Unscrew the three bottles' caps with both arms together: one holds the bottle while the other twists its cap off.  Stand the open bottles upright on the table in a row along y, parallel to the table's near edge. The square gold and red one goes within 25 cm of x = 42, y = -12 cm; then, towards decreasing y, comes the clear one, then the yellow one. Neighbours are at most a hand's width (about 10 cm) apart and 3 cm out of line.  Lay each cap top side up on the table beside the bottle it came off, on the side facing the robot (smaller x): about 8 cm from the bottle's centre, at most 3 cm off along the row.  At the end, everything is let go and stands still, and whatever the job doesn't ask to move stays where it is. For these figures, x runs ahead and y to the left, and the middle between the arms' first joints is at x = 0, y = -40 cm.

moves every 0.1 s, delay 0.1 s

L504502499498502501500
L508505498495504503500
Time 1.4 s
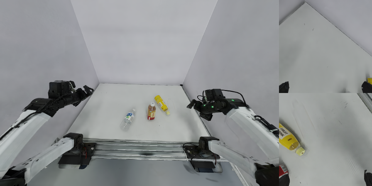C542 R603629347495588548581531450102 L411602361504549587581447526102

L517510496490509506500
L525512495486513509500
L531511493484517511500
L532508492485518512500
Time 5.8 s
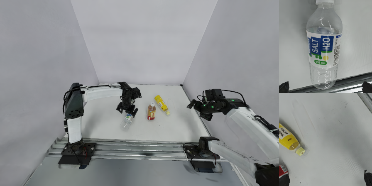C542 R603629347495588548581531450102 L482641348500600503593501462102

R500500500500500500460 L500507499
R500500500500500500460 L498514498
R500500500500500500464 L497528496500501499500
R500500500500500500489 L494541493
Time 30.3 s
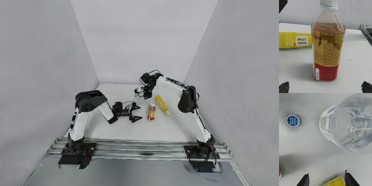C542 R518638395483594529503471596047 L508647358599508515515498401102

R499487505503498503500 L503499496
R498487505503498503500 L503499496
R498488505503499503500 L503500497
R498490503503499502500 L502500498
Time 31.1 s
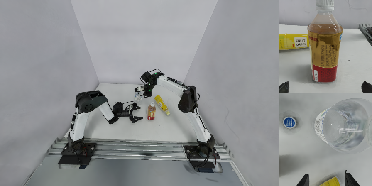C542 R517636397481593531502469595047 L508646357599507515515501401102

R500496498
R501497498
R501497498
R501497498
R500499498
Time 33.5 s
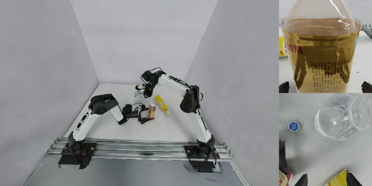C542 R519632392482594529524476594051 L527653359599503513513502401102

R504476467492521507500 L514499504499498496500
R505475464492522506500 L504501503499498497500
R505473464493522506500 L501500503
R505473461493522506500 L500501502499499498489
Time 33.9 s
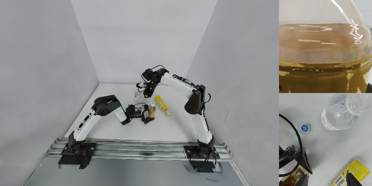C542 R519624384481594528542483589051 L532653360599500514514501401102

R507473458493523505500 L499501501499499499489
R507481469494518503500 L499501501499499499492
R508480469495518503500 L499501501500499499460
R510482468495518502500 L499501501500499499460
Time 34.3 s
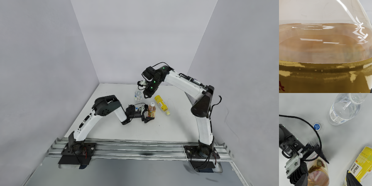C542 R519616373478594526557490581051 L533653360599500514514501401084

R510486473496516501500 L499501500500500499460
R508482468497517502500 L499500500500500499460
R509481467496519503500 L500500500500500500460
R509484467495522503500 L500501500500500500460
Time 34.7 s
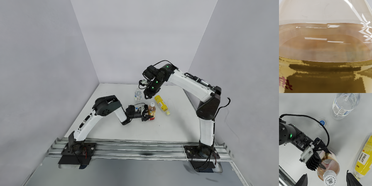C542 R520610364478594526568495573051 L532653360599499515515501401054

R509486468494523504500 L500501500500500500460
R509493474493523503500
R509498479493524503500
R507504486492524502500 L500496500
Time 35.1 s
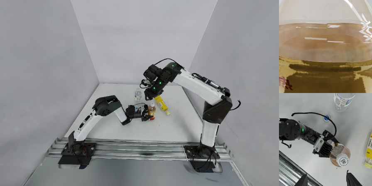C542 R521605354477594526580503560051 L532653360599498515515501401054

R506507489492524502500 L500491500
R505510493492523502500 L497481505501500502490
R504512495491523502500 L495472509503500504490
R503512498492521502500 L482469516506501509490
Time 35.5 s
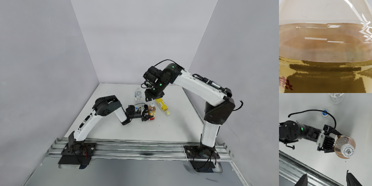C542 R521606351479595523590509543051 L533653361599499515515500401054

R501510499493519503500 L472468520509501512490
R501511500493516502500 L466475521510502513490
R500511501494514502500 L466490509509503514490
R498508502495512502500 L471503494508506513490
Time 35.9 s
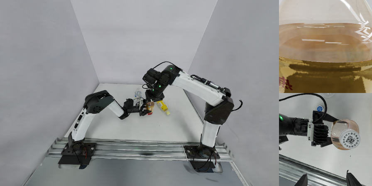C542 R522609350481596520595513527051 L527643368598505518517509402054

R498509502495511502500 L474509483506507512490
R497508503496509502500 L479505482506508509490
R498509504496508501500 L482498486506507507490
R498509505497507500500 L484492489506506504490
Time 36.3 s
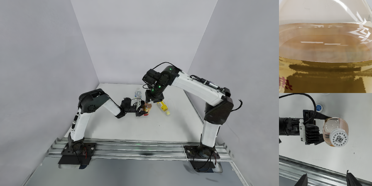C542 R522610349481596518597516519051 L521647365598516515512514402054

R499508505497506500500 L486490493505505503490
R499508505498505500500 L488492492505505502490
R499509505497505500500 L490494490505505501490
R499510505497505499500 L490495487505505501490
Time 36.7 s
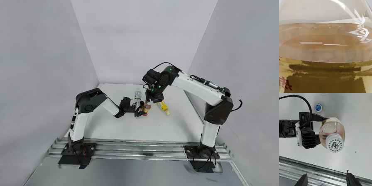C542 R522610349480596518597517515051 L519646364597518513509518402054

R499509505498505499500 L491494487504505501490
R498508505498504499500 L493489491504505500490
R498508504498503499500 L494486493504504499490
R498508504 L494487494503504499490
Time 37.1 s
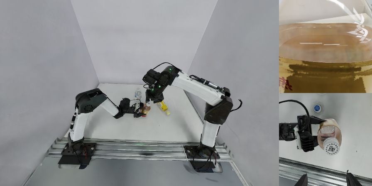C542 R522611349480596517598518512051 L518648362597520512508520402054

R498508504 L494488494502503499490
R498508504 L494489494502503499490
R498508504 L494490494502503499490
R498505503 L495490495502503499490
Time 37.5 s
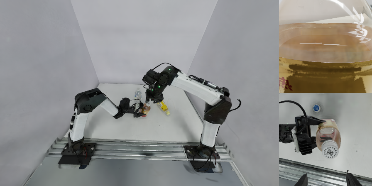C542 R522612350481597517598517510051 L518647361597520511507521402054

R498501501 L497494497
R499498500 L498500498
R499497500 L498504500
R499497500 L499504501
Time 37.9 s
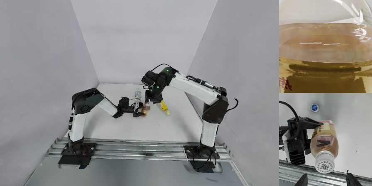C542 R521613350483597516598516509051 L517644360598518508504523403054

R499497500 L499503502
R499497500 L500502502
R499497500 L500501502
hold
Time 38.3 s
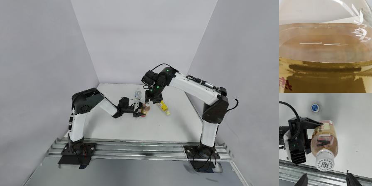C542 R521613350482597516598517509051 L517644360598519508504523403054

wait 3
R497510505
R494519511
R493525512
R495531510
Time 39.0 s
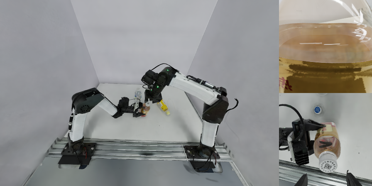C542 R520613351480597517598518510051 L517644360598519508504523403054

R497525507499499498492
R498517504500498498492
R499510503500498499494
R501509501
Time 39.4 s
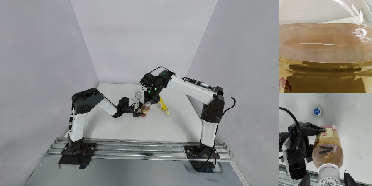C542 R519618354480597517598518508044 L517644360598519508504523403054

R503510500499498497500
R504510500499499497500
R503509499499499497460
R502507500499499498460
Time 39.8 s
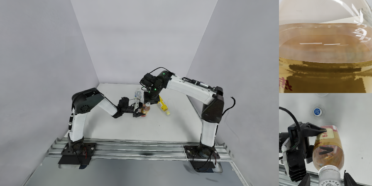C542 R519619354481597517598518509037 L517645360598519508504523403054

R500503500500499499471
R500502500500499500472
R500502499500499499472
R500502499505477495490
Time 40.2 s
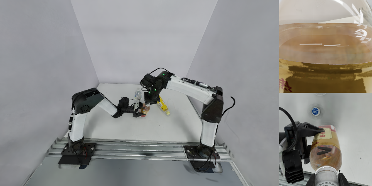C542 R519620354481597517598517510029 L517645360598519509504522403054

R500500499510454490490 L501498500
R500500499514435485490 L501498500
R500499499517424483490 L501498500
R501499499518419482490 L501498500
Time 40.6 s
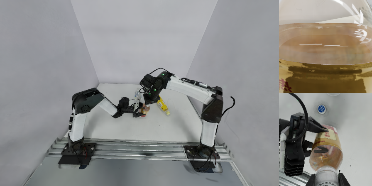C542 R519620354482597517592510538029 L517645360598520509504522403054

R501498499519417481490 L501497500
R501498499519416481490 L501497500
R501497499519416481490 L501497500
R502497499519415481490 L501497500
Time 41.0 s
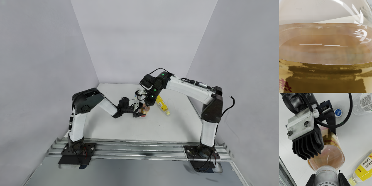C542 R519621355483597519540489591029 L517646360598520509505522403054

R502497499520415481490 L501497500
R502497499520415481490 L501496500
R501496499520415481490 L501494500
R502497498519415481490 L501493499
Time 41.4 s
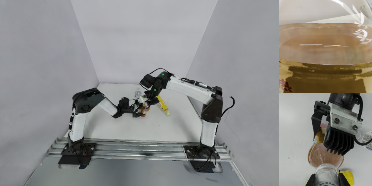C542 R519620356481596522452472583029 L516647361597521510505521402054

R502496498519415481490 L502494499
R503491497514438486490 L502494499
R504487497509460491490 L502494498
R508469493509481494490 L502494498
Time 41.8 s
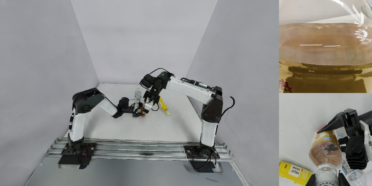C542 R518620356479595522407474526029 L516646361597520510506522403054

R512453490510492496490 L502496498
R512459490508497497490 L501500497
R512471492506500497490 L499504496498501502490
R511487492502500496490 L499505497498500503490
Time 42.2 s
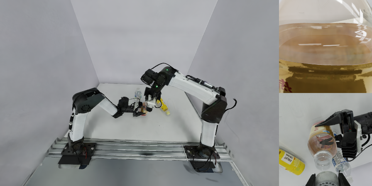C542 R518611356478594527405473513029 L517644361598517510506524403054

R510490493501501497490 L499505498498500503490
R507489494 L499505498498500503490
R505488494 L499504499
R504489495 L499503500
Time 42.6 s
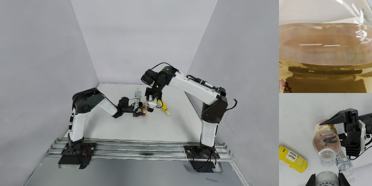C542 R520610355481594528404476513029 L517645361598518509505522403054

R503492496
R502495498
R502495499
R501495500
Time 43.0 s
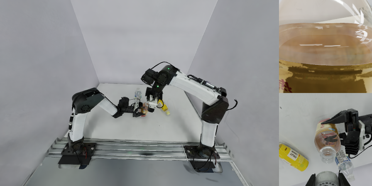C542 R521609354482594528403478512029 L517645361598520509504522402054

R500495500
R500496500
R500496500
R500498500
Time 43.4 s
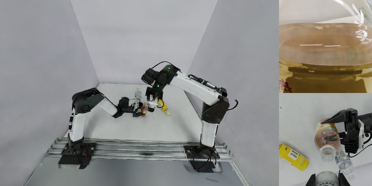C542 R521608354481594528404477513029 L517645361598520509504522403054

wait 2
R499502501
R499502500
R499502501
R499502500
R499502500
R499502500
R499502500
R497504502500502501490 L490498502500499498490
R495506503500504502490 L480497505499498497490
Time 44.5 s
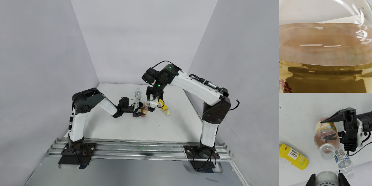C542 R521607354480594529404476513029 L517645361598519509504522403054

R493509504500507504490 L466496509498496496490
R491511505500509505490 L455497512496495495490
R490510506500510506490 L450497515495495494490
R491505505501508505490 L463498509495497495490
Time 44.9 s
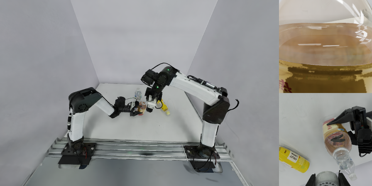C542 R520611355480594529405474519029 L508643364598516513510522403054

R490505505501508506490 L467497509495498495490
R490507505501509506490 L467496512495498495490
R489510506500510506490 L461496516495497495490
R491507505501508505490 L466499514495497496490
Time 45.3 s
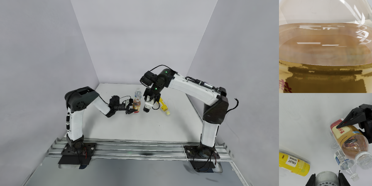C542 R517613356478593531408470527029 L498641369598511518516520403054

R489506507501509506490 L469501517494498496490
R489509507501510506490 L474501519493500496490
R488511508500511506490 L472502525493500496490
R490510506500509505490 L477504523493500497490
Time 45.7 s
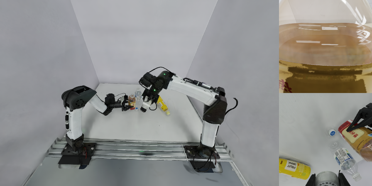C542 R515615358476592533413465534029 L489639377597507523521518404054

R488510507500509505490 L482508529492501497490
R487514507500509505490 L486515530490503497490
R485517508500510505490 L487518536489504497490
R488517507500508503490 L487520528489503498490
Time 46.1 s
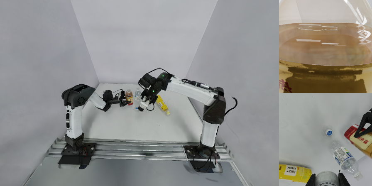C542 R513617359474590535418460541029 L484635387597502524523517404054

R486519509499509504490 L489525528488505497490
R484523510499511504490 L494532527486508497490
R483527511498512504490 L497537531485509496490
R481531512498513504490 L496542523485508497490
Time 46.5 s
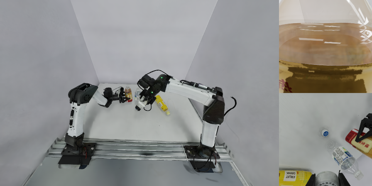C542 R510618361472588537424456548029 L482638399598499520520513403054

R480531512498512504490 L494542513487506498490
R481529512498511504490 L495539505489506499490
R485524509499509503490 L496533501491505499490
R487523508499508502490 L495526500492503500490
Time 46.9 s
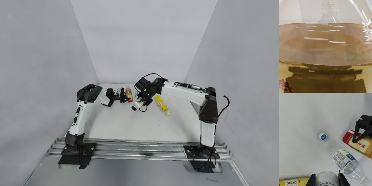C542 R505624363472588539432453556029 L482646404599497515515506401054

R488521507499507502490 L495522498493502500490
R488522507499507501490 L494520499493501501490
R489523507498506501490 L494522499493500501490
R490522507499506500490 L494523500493500501490
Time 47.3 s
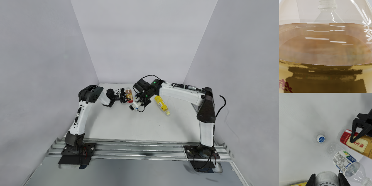C542 R503626365471587540437451561029 L482647404599496513513506401054

R490520507499505501490 L494524500493500501490
R490519507499505501490 L494525500493500501490
R491516506499504501490 L494523500493500502490
R493515505499503500490 L494522500493500502490
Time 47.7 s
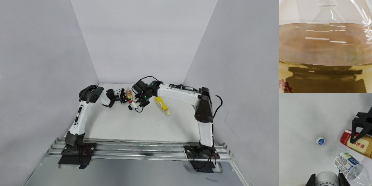C542 R501629366472587541441451564029 L482648404599496513513506401054

R495513504 L494521500493500502490
R495512503 L494521500493500502490
R495511503 L494521500492500502490
R495512503 L494521500493500502490
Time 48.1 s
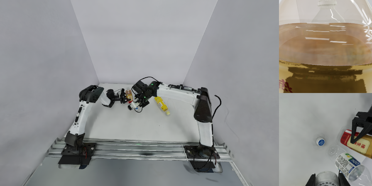C542 R501630366472587541442451565029 L482648404599496513513506401054

R496511503 L494520500493500501490
R497506502 L496515500494500501490
R498501501 L498508499496500501490
R499497500
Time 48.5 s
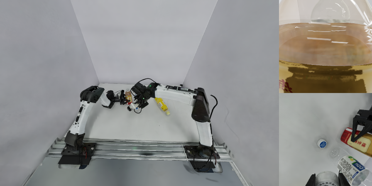C542 R500634367473588540442452566029 L480653404599497513513502401054

R499496500
R500497500
R500497500
R501497500
R500497500
R500497500
R500497500
R500497500
R493506505500505502490 L500501499499500500540
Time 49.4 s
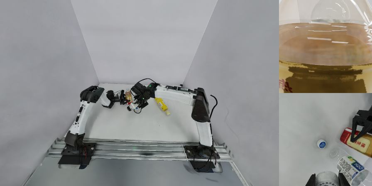C542 R500633367473587540442452566029 L480653404599498513513501401054

R486515509499510505490 L500501499499500500540
R479524514498514507490 L500501499499500500540
R475534516497516507490 L500497500502500499512
R475538516496518507490 L494492500504500499508
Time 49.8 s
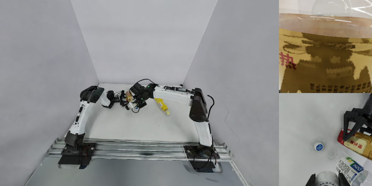C542 R497636369473586542450450570029 L480655404599499513513497401096

R475535517497519508490 L487489499504500498500
R476530516497519508490 L473485498504500498500
R478528516497518509490 L462478497505500498500
R484521512498514507490 L467474498507501498500
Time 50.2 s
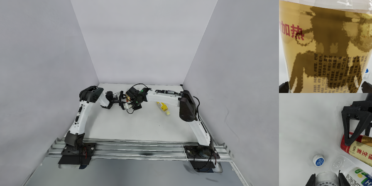C542 R490646373475586544465450579029 L476657403599500514514493401102

R487523511498514506490 L468466503509501498500
R487523512498514506490 L470464506510502499500
R487520512498512505490 L475470504508502500500
R488523511497512505490 L476471511507501501500
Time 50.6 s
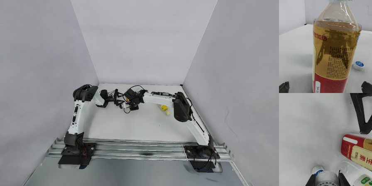C542 R486652376475586545479450584029 L465650405599499517517495402102

R490524510497513504490 L475471519506500501500
R491523509497512504490 L478473522505500501500
R492527511497512503490 L483471524506500501500
R494532512497510502490 L487472520506500501500
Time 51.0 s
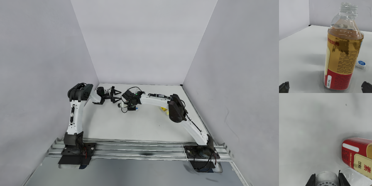C542 R481657379475585546491450586029 L457646410598500519519495402102

R494534514497508501490 L494477512506501500500
R497537515498506500490 L498481507506502500500
R498531513498504499490 L500483504507502500500
R501526511498503499490 L500483504507502500500
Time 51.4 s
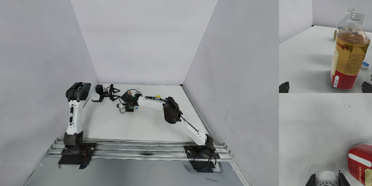C542 R478665381476585546498452588029 L454644413598501521521494402102

R502516510499503499520 L500482504508502500500
R506511508499502499520 L500481504509502500500
R507508507499502499519 L500482504508502500500
R508512504498501498500 L499487502506501500500
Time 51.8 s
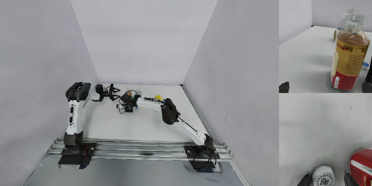C542 R476667383475585548500451587046 L454642414598501520520497402102

R508512503498501498500 L499493501503501500500
R508513503498501498500
R508512503498501498500 L500503500
R508512502498501498500 L500503500
